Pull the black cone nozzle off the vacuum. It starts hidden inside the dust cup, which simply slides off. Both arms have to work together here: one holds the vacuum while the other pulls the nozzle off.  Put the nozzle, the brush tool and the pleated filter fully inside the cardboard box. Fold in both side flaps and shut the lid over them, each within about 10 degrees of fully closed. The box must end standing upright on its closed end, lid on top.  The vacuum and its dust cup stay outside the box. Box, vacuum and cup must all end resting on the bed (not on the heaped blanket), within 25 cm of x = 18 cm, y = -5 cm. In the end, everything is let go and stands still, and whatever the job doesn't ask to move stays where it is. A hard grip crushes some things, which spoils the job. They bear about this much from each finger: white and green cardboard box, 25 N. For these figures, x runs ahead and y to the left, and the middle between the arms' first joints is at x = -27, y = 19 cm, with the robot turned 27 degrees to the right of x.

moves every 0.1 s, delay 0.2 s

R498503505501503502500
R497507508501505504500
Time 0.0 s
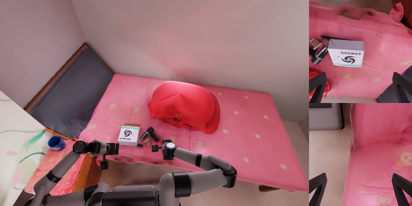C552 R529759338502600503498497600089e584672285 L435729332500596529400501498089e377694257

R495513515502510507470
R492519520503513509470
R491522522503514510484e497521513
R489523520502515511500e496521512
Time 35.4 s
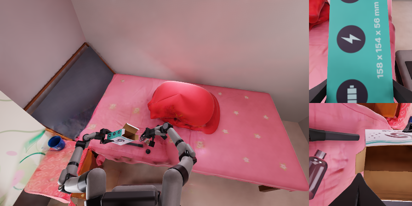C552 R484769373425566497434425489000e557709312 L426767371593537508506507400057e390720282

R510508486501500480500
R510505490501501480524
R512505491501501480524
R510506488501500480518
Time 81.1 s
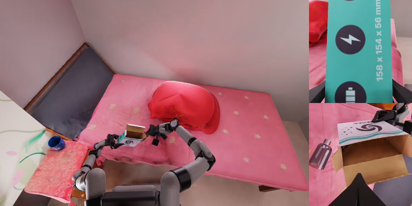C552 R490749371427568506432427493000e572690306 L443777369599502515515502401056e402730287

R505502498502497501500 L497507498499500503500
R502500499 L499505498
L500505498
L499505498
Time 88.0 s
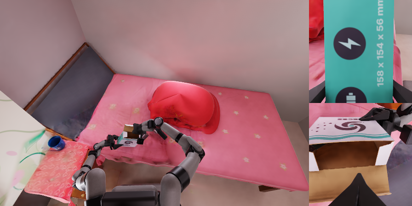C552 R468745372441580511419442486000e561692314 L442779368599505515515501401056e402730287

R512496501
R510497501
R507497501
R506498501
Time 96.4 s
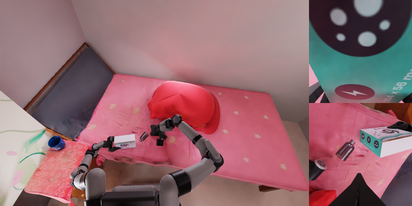C552 R500738363453588505413454484000e575677301 L436792367594530515516500401079e400726288

R500496501
R500496501
R500497500
L498494500500501500509
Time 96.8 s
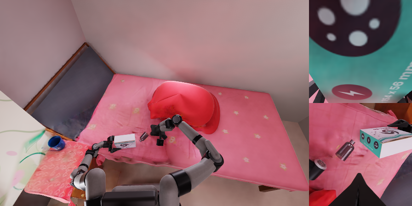C552 R500738364452588505413454484000e576677301 L436792367594530515515501401081e400726288

L496489499500501500509
L491479500500499500505
L486472500
L478469500
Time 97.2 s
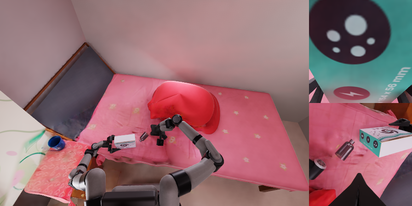C552 R500737364452588505413453484000e576677301 L436788366594530513513500401089e397723287

L474472500
L481482499
L485486497
L488487496
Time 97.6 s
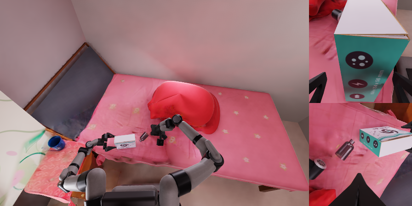C552 R500737364452588505413453484000e576677301 L427777366594532515516501401089e390716283

L487488498
L488489499
L492490499
L494492500
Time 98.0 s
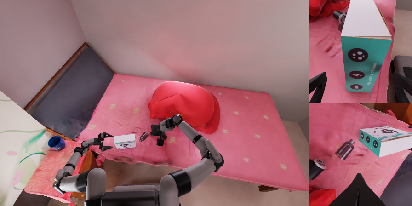C552 R500737364452588505413453484000e576677301 L422773364594531514515500401089e387712282

L495493501
L496493501
L496493501
L495493501
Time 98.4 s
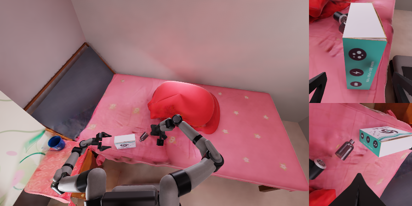C552 R500737364452588505413453484000e576677301 L421771364594531514515500401089e386711281

L495494501
L495493501
L497495501
L498496501
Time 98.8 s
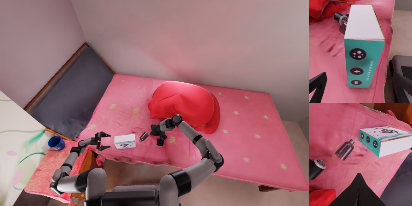C552 R500737364452588505413453484000e576677301 L419769364594531514515500401089e385710281

L500497501
L500497501
L500497501
L500497501
hold
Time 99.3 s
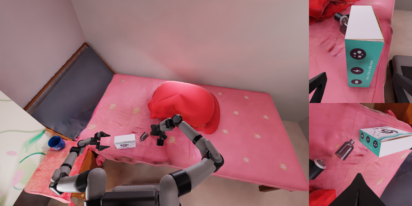C552 R500737364452588505413453484000e576677301 L419769364594531514515500401089e385709281

hold
hold
R500500500500500500540
R500500500500500500540
R500500500500500500540
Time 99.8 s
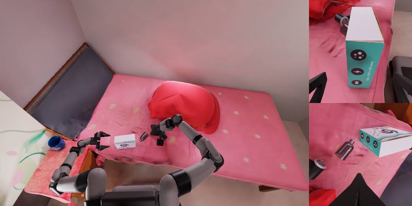C552 R500737364452588505413453484010e576677301 L419769364594531515515500401089e385709281

R500500500500500500540
R500500500500500500540
R500500500500500500531
R500500500500500500515
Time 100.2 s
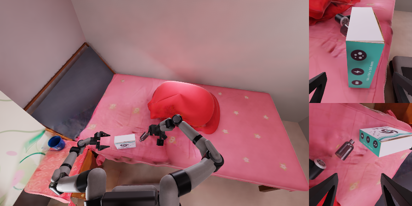C552 R500737364452588505413453484074e576677301 L418768364594531515515500401089e385709281

R500500500500500500505
hold
hold
hold
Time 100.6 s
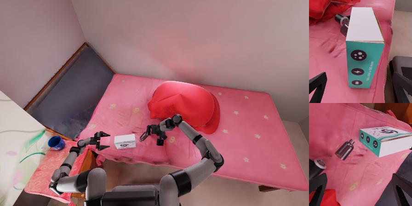C552 R500737364452588505413453484088e576677301 L419768364594531515515500401089e385709281

hold
hold
hold
hold
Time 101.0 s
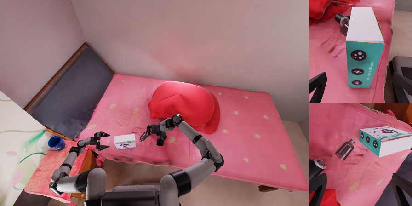C552 R500737364452588505413453484088e576677301 L419768364594531515515500401089e385709281

hold
hold
hold
hold
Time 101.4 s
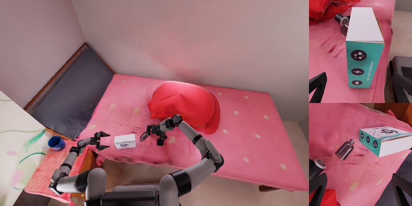C552 R500737364452588505413453484088e576677301 L419768364594531515515500401089e385709281

hold
hold
hold
hold
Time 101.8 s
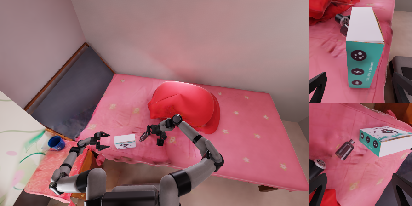C552 R500737364452588505413453484088e576677301 L419768364594531515515500401089e385709281

done
